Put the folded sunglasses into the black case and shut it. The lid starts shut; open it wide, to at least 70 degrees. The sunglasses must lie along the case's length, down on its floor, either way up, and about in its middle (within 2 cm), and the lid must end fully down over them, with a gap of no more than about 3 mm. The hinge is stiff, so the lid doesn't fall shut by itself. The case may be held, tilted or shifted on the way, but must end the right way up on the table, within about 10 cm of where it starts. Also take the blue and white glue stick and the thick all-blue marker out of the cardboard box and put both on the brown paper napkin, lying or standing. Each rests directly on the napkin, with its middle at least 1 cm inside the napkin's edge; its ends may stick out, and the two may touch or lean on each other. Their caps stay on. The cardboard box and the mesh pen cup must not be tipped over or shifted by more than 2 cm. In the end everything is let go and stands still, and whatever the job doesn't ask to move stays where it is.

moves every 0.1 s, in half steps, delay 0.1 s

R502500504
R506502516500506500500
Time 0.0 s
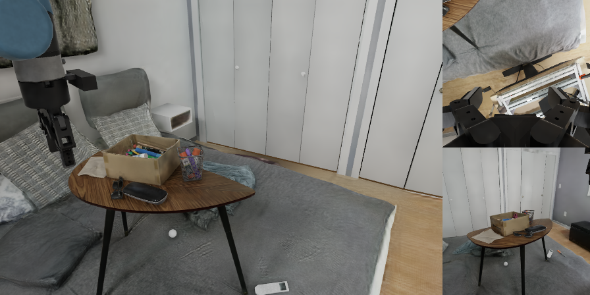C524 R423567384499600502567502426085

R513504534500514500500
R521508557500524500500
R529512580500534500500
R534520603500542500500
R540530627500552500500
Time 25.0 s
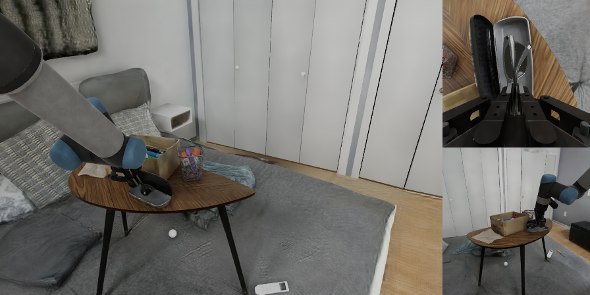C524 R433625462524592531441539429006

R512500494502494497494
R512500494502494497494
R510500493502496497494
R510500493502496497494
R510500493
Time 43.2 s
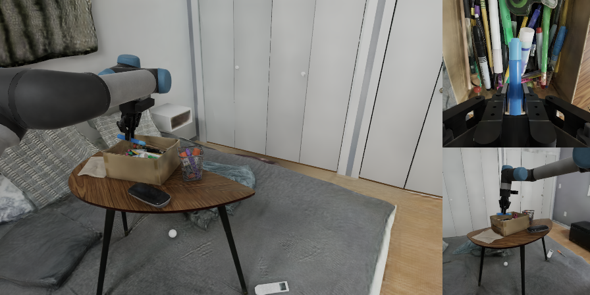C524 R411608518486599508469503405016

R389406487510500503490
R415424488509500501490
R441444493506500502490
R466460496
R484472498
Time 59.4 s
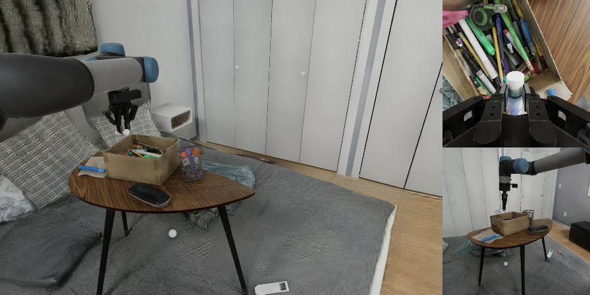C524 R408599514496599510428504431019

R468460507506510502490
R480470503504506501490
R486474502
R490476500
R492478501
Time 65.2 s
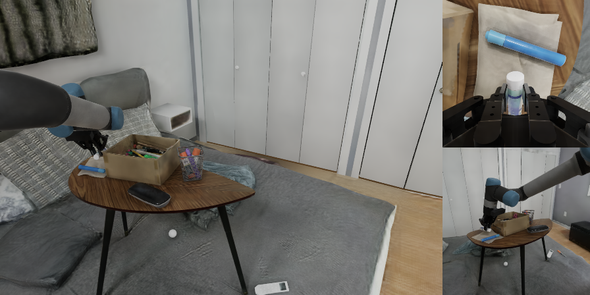C524 R376629523502594534400503499019

R487546501503510502490
R491542499502506501490
R493534500
R494528498
R494522498
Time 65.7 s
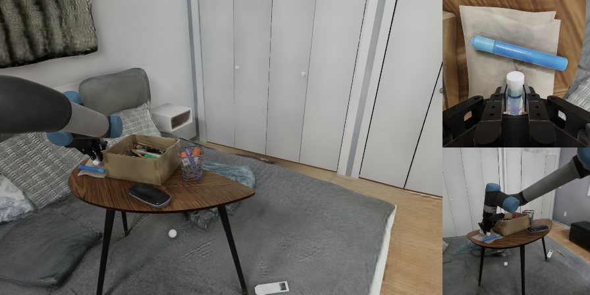C524 R375635523503593536400501505019

R494516498
R494512498500500500514
R494508498500500500512
R495492497498500499512
R497474498498500499512
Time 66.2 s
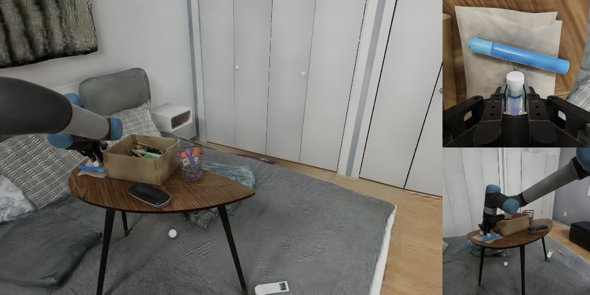C524 R375636523503593536400501505021

R496452492498500499514
R495430487500500500506
R491408474502500501521
R488394462502500501521
R486394458502500501524
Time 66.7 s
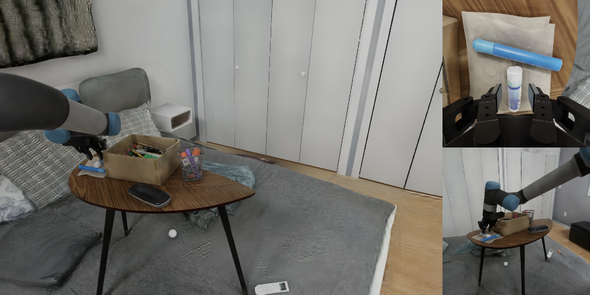C524 R374631521503594535400502505037

R487400456500500500523
R489422467501500498512
R493444478501500498508
R495464487
R497474493
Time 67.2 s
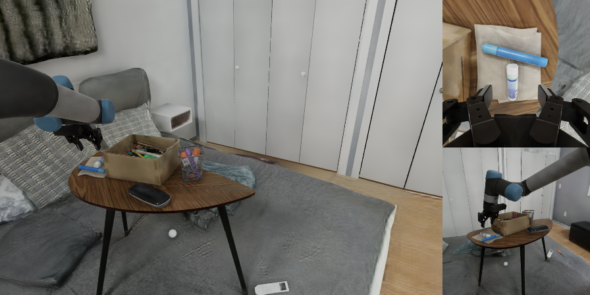C524 R372620516503594535400502505060

R498482496
R498484499
R500490500
R499494502
hold
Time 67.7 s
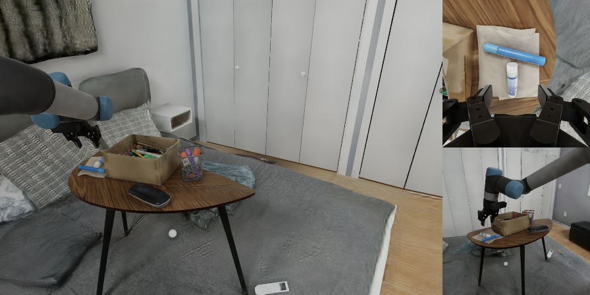C524 R372617515504593536400502505060

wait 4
R502504501
R502504501
R500506500
R500506500
R500506500
R500506500
R500504500
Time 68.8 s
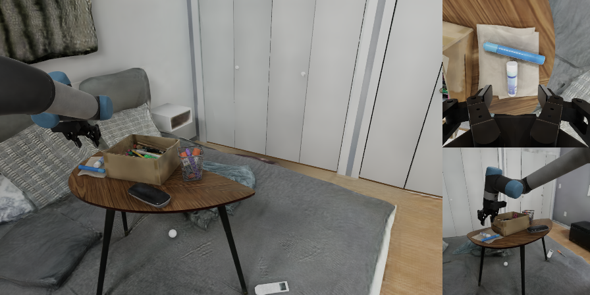C524 R372617515504593536400502505060

hold
hold
hold
hold
hold
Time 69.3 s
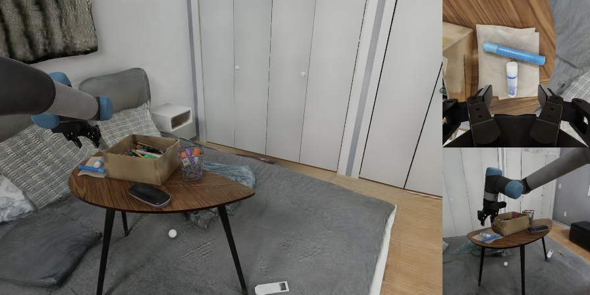C524 R372617516504593536400502505060

hold
hold
hold
hold
hold
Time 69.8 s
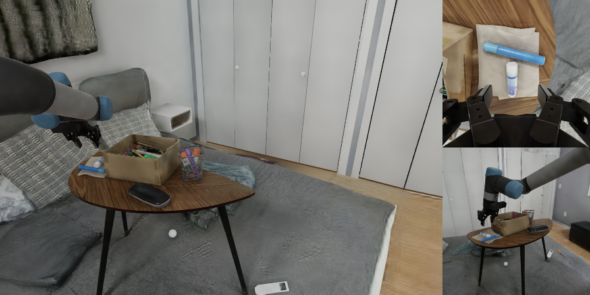C524 R372617516504593536400502505060

hold
hold
hold
hold
hold
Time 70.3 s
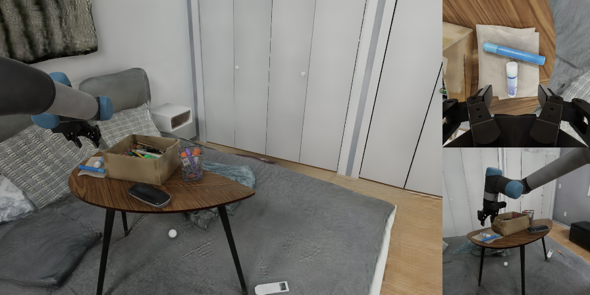C524 R372617516504593536400502505060

done
